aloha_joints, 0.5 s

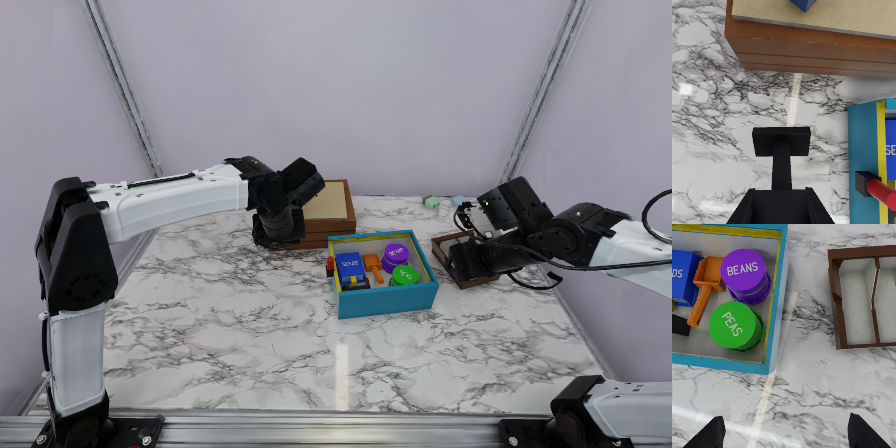R joints 32 65 55 -47 8 16, 260 -265 185, 54 17 -82, 25 -97 -3, 70. L joints -47 113 102 -61 -22 -53, 350 112 163, 49 4 -87, 16 -99 4, 30. Camera -180 1 658, 76 -1 -64, 0 -100 1
[-0.822, 1.972, 1.783, -1.056, -0.389, -0.931, 0.31, 0.566, 1.133, 0.968, -0.822, 0.144, 0.278, 0.74]

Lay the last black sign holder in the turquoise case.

[-0.981, 2.230, 2.132, -1.068, -0.634, -1.064, 0.24, 0.566, 1.133, 0.968, -0.822, 0.144, 0.278, 0.73]
